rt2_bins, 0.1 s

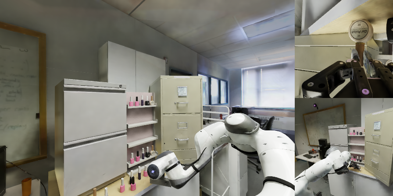R 674 -226 66, 52 -77 -37, 83 56 0, 16. Camera 35 452 573, 77 -63 1, -63 -77 -1

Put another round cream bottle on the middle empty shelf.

0 128 128 130 128 128 128 254
